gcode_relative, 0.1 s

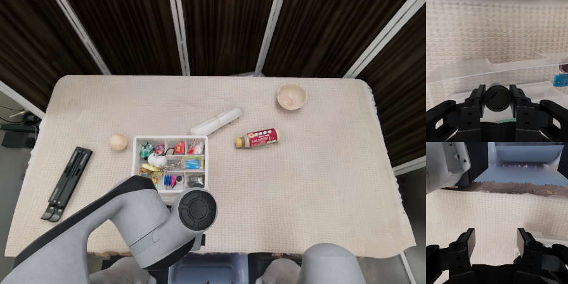R 34 -38 276, 27 -15 -95, -1 99 -16, 48. L 208 66 108, 8 19 -98, 4 98 20, 27. Camera 144 -26 842, 37 1 -93, 1 -100 -1

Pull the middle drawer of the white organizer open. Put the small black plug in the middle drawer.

T2 G91 G1 X0.0 Y0.0 Z0.0 A0.0 B0.0 C0.0 S0.0
